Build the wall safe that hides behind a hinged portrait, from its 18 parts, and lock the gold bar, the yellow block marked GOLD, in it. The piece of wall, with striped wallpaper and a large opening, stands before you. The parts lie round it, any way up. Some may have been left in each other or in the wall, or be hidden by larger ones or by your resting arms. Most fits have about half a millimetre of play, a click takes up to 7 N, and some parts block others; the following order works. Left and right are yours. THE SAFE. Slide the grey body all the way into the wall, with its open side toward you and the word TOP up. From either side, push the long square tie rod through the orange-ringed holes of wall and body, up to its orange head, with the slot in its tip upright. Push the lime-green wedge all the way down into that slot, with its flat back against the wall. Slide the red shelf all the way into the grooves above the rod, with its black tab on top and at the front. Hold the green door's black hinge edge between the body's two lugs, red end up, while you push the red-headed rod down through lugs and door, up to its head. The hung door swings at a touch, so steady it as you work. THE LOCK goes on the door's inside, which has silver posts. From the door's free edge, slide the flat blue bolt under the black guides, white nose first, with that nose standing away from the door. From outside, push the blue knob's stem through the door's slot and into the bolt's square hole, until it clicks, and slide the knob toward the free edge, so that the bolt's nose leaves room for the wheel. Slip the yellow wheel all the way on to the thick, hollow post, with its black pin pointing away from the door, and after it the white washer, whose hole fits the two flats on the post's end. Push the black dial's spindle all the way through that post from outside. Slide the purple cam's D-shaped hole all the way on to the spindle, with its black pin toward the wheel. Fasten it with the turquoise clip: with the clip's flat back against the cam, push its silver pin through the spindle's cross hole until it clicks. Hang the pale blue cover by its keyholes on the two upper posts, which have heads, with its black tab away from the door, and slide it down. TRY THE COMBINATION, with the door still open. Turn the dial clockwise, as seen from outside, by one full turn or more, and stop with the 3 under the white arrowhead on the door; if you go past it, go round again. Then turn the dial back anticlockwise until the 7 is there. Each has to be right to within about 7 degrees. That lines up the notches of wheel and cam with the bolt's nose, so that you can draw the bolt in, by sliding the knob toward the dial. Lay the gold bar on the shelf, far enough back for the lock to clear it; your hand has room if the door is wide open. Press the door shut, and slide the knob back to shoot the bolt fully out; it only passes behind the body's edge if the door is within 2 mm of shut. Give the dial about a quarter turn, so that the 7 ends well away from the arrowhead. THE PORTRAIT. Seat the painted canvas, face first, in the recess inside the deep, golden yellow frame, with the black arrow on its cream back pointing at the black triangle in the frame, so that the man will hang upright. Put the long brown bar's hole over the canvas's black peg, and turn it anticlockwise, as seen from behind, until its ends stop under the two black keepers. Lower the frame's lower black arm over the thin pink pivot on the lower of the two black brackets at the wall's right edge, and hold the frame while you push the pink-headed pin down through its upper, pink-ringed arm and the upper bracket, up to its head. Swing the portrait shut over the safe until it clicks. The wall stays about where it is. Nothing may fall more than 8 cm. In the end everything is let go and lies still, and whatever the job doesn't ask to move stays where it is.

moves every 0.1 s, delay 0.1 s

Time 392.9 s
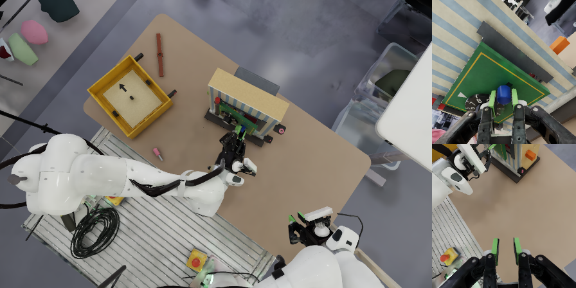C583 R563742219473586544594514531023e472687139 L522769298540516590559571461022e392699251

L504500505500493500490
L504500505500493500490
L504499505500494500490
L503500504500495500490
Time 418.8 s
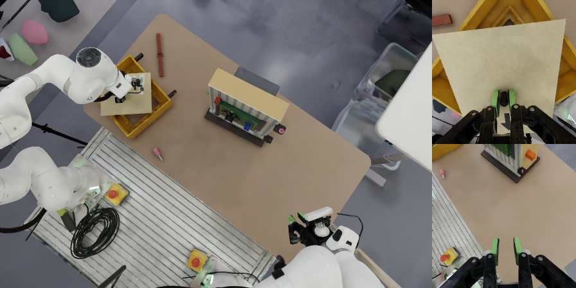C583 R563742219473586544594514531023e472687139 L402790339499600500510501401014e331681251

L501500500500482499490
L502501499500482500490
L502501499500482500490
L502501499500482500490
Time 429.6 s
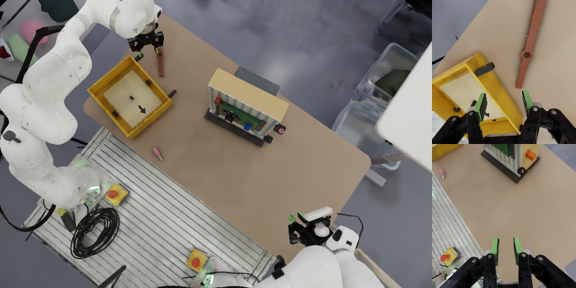C583 R563742219473586544594514531023e472687139 L425790384488598485594516529058e369701295

L509513517504509495500
L510516516505510494500
L508517514505508495500
L503515508504505496500
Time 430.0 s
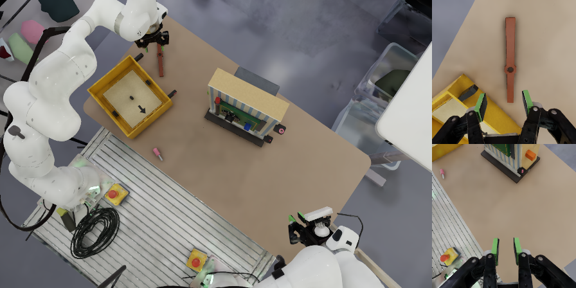C583 R563742219473586544594514531023e472687139 L430796390493599491598508518058e370703297

L501510506504503496500
L500511503503502497500
L501508502502502497500
L501504503502501498500
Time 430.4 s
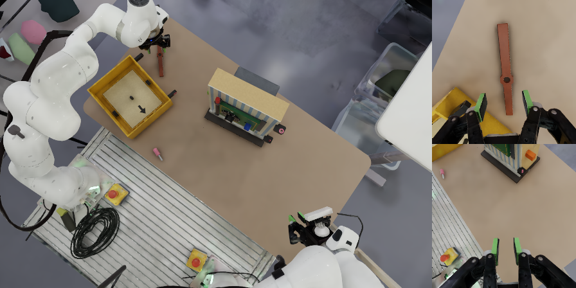C583 R563742219473586544594514531023e472687139 L431804392497600496599504512058e370703298

L501503503502501498500
L501503503
L501503504502501498500
L501503504502501498500
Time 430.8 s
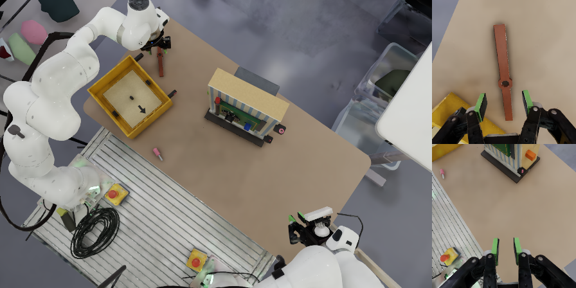C583 R563742219473586544594514531023e472687139 L431807393498600498599502511058e370703298

L500502503
L499498502
L500496503
L500496502
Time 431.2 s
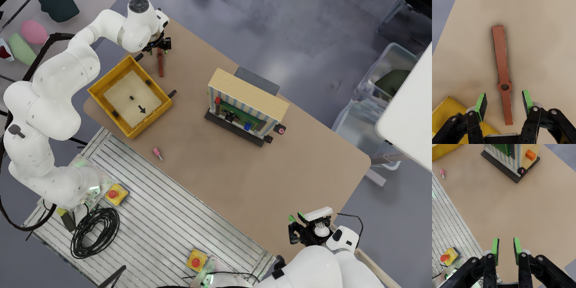C583 R563742219473586544594514531023e472687139 L431809393499600499599501510058e370703298

L500496502
L500496502
L500496502
L500497501
L500498501
hold
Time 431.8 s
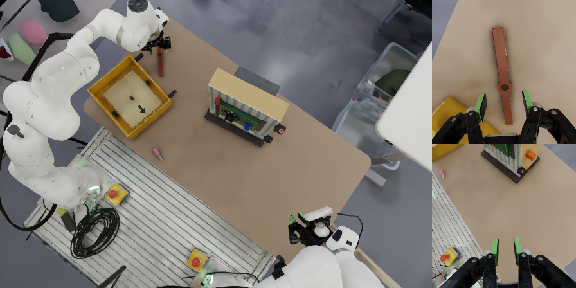C583 R563742219473586544594514531023e472687139 L431808393500600500599500510058e370704298

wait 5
L500509500
L501519500
L501522501
L501517501
L500505500501500499460
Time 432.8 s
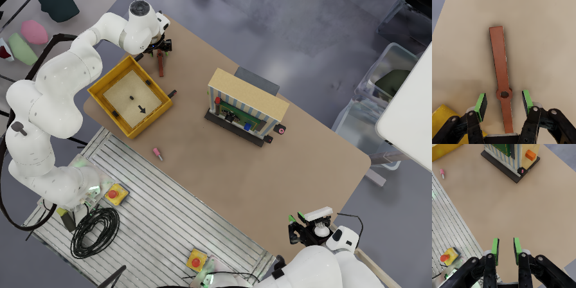C583 R563742219473586544594514531023e472687139 L431815393500600499599500510058e371705299

L500501500501500499460
L500500500500500500460
L500500500500500500460
L500500501500500500462
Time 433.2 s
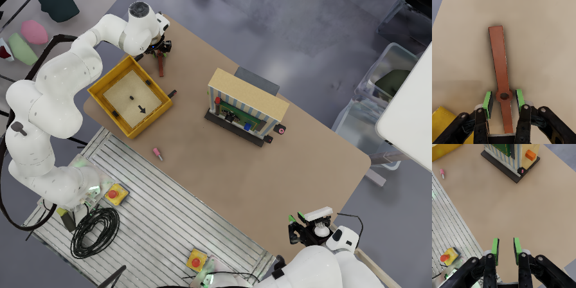C583 R563742219473586544594514531023e472687139 L431815393500600500599500510034e371705299

L500501501500500500471
L500501501500500500472
L500501501500500500472
L500501501500500500472
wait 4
L500496500
L500491500
L500476499
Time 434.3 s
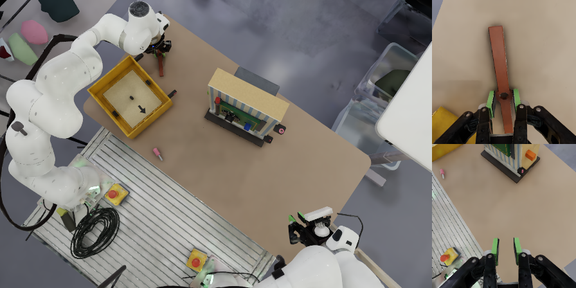C583 R563742219473586544594514531023e472687139 L431815394501600500599499510028e370705299

L500463498
L499472498
L499492498
L500504499
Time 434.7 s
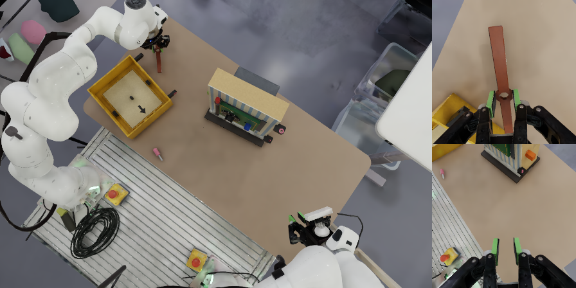C583 R563742219473586544594514531023e472687139 L431805394500600500599500510028e369702297

hold
L501494499
L500496498
hold
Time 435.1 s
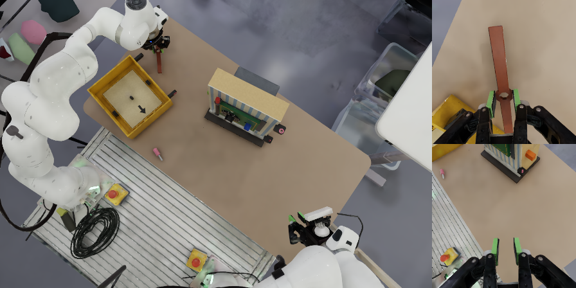C583 R563742219473586544594514531023e472687139 L431806394501600500599500510028e369703297

hold
hold
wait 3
L499488499500503500490
L498476497500506500490
